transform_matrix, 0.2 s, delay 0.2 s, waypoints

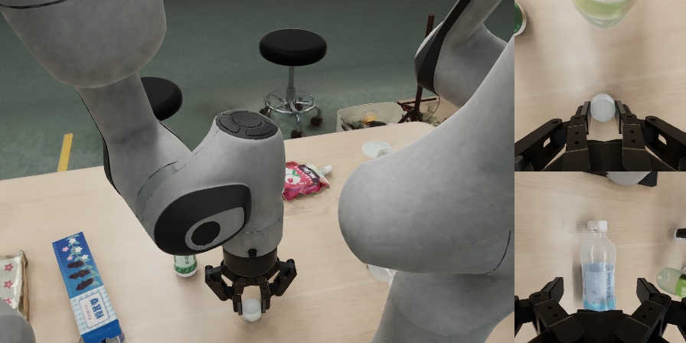R 215 -347 100, -2 48 -88, 1 88 48, 85. L 163 -68 42, 1 -1 -100, -14 -99 1, 28. Camera -247 22 629, 76 -19 -62, -24 -97 0
right matrix: -1.000 0.011 -0.018 0.215 0.001 0.876 0.483 -0.347 0.021 0.483 -0.876 0.100; gripper: 0.085
left matrix: 0.990 -0.144 0.012 0.163 -0.143 -0.990 -0.008 -0.068 0.013 0.006 -1.000 0.042; gripper: 0.028

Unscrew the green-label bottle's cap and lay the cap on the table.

right matrix: -1.000 -0.016 -0.002 0.213 -0.015 0.881 0.472 -0.350 -0.006 0.472 -0.882 0.102
left matrix: 0.988 -0.157 0.004 0.165 -0.157 -0.988 -0.001 -0.075 0.004 0.001 -1.000 0.035; gripper: 0.000
